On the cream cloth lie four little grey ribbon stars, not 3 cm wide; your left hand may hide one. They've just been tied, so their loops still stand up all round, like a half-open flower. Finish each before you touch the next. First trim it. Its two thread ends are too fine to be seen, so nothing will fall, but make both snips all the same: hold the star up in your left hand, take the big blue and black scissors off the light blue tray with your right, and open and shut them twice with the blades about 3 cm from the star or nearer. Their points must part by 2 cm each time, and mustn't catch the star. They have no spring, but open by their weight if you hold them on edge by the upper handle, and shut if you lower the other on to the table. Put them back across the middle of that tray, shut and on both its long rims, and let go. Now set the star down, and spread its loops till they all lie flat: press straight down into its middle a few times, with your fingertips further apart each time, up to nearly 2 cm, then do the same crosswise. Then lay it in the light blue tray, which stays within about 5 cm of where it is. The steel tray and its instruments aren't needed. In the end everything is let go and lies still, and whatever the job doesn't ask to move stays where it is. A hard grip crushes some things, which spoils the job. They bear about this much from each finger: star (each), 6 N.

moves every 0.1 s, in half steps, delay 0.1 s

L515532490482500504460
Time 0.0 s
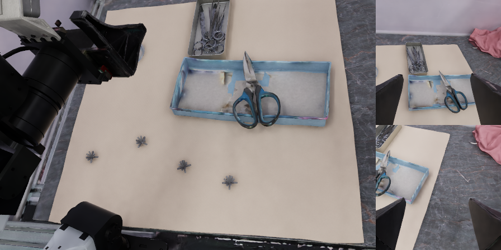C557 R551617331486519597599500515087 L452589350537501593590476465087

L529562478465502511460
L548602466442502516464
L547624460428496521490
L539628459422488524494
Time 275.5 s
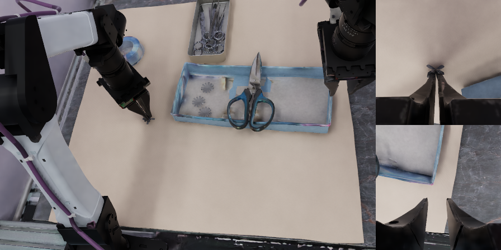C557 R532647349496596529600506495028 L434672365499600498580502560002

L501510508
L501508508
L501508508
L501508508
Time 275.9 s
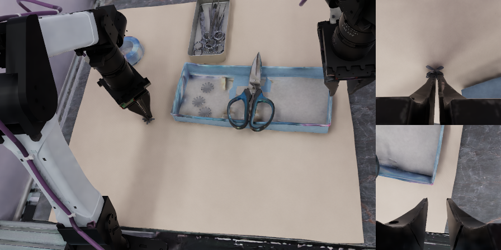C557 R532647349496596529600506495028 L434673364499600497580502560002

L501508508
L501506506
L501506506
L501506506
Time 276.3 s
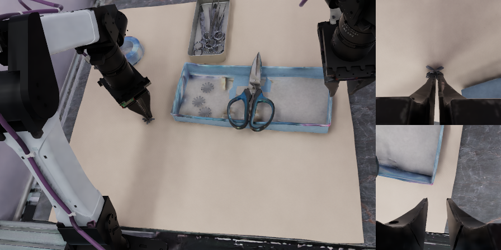C557 R532647349496596529600506495028 L434673364499600495580503560002

L501506506
L500476516514500500500
L501448526524500499500
L502428530532500498500
L502410534538500497500
L501426524530500498500
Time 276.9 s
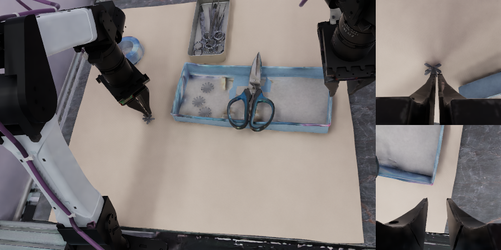C557 R532647349496596529600506495028 L435669366500600501580500560002

L500456514518500500500
L500502498500500500507
L499534490488500502507
L498548484482500502506
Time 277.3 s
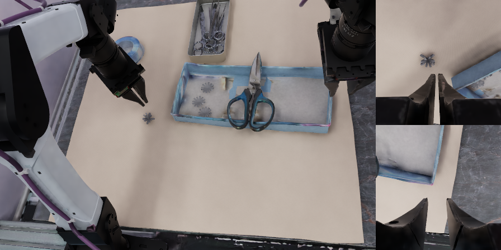C557 R532647349496596529600506495028 L435664368500600508580495559005

L498554482480500503500
L498538486486500502500
L499524490492500501500
L497514490
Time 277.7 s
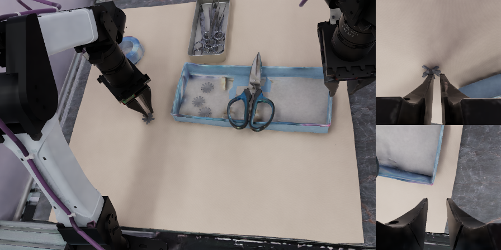C557 R532647349496596529600506495028 L435672366500600498580501560007

L497508492
L497504494
L497504494
L497504494
L497504494
L497504494
L497504494
L497504494
L497504494
L497504494
L497504494
L497504494
L497504494
L497504494
L497504494
L499470506510500501500
L498438518524500499500
L499426520528500500500
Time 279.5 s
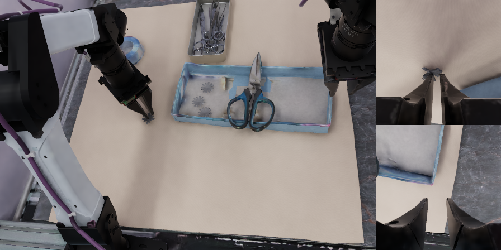C557 R532647349496596529600506495028 L435673366500600497580502560008

L501414526534500498500
L502454516518500498511
L504504498498500498511
L503520492492500497508
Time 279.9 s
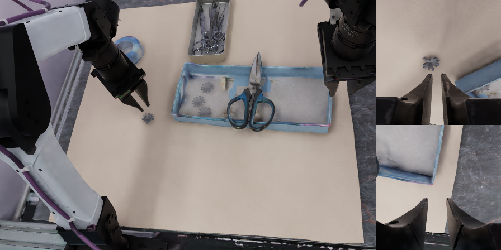C557 R532647349496596529600506495028 L434666367498600506580497560014

L505516493494500497500
L506496501
L506482511507500495500
L506480513507500495500
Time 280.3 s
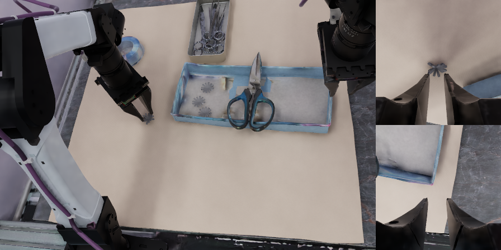C557 R532647349496596529600506495028 L434671365498600500580502560018

L506480513507500495500
L506480513508500497500
L506480513508500497500
L506482513508500497500
L506482513508500497500
L506486511506500497500
L503490510
L503496506
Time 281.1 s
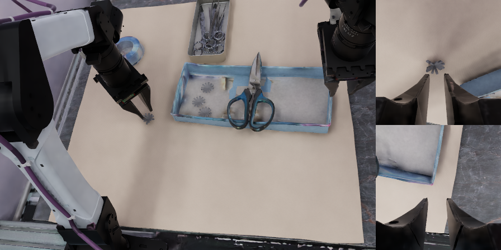C557 R532647349496596529600506495028 L434669366498600502580500560018

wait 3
L499508496496500501500
L501516496494500501500
L501522494492500501500
L501528490488500502500
L501530490488500500500
L500534488486500500500
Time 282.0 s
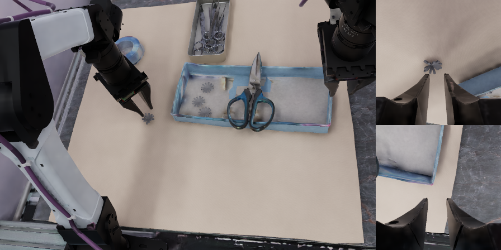C557 R532647349496596529600506495028 L434669366499600502580499560018

L500532488488500500500
L498528488488500502500
L499524490490500501500
L499522490490500501500
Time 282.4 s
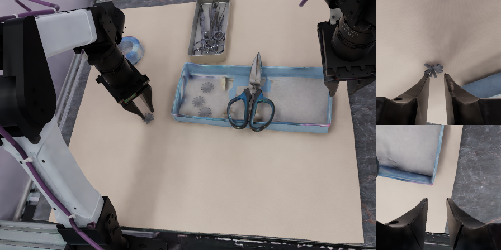C557 R532647349496596529600506495028 L434671366499600500580501560018

L499520492492500501500
L499520490492500501500
L499520492492500501500
L499520490492500501500
L499518490492500501500
L499512492
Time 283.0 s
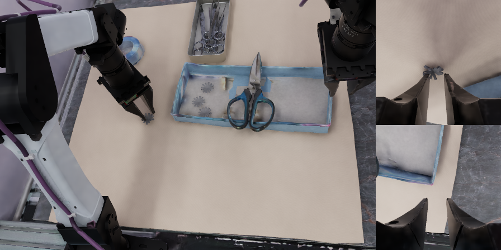C557 R532647349496596529600506495028 L434672365499600498580502560018

L499508494
L499508494
L499508496
L501478506508500501500
L500450516520500499500
L501430520528500498500
L501412526534500498500
L503424520530526500500
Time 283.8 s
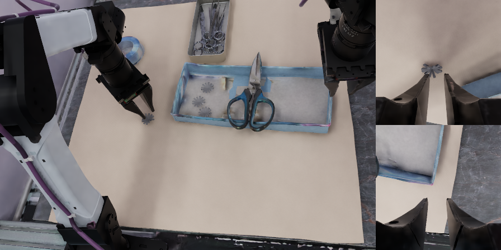C557 R532647349496596529600506495028 L434671366499600500580501560018

L506448511521550503500
L508480501507592511500
L510496499502622516500
L512504498500644516500
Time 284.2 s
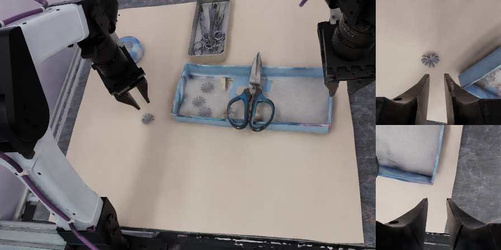C557 R532647349496596529600506495028 L435663368500599510592496540018

L507512493498652518500
L503514492496656517500
L501512494498660516500
L501516494496644513500
